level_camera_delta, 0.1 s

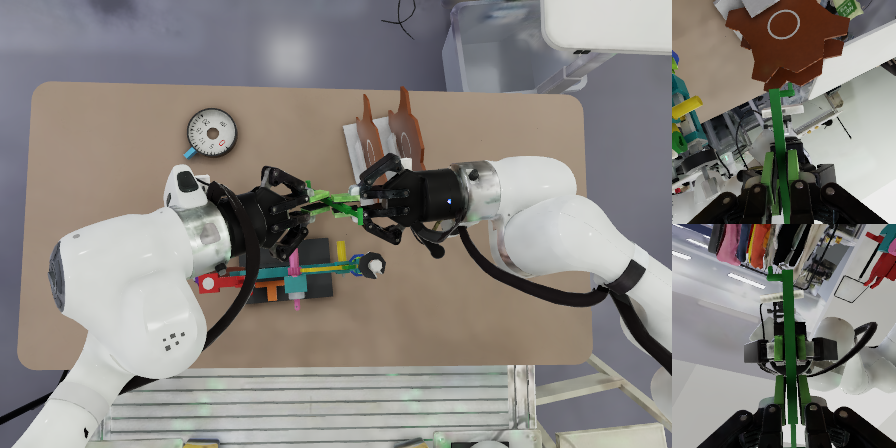R 48 662 81, -99 -12 -12, 7 39 -92, 9. L 17 687 89, 77 56 30, -8 -39 92, 8. Camera 1020, 6 99 8, 100 -6 0

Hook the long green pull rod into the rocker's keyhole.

R500499500500500500491 L500500500500500500494
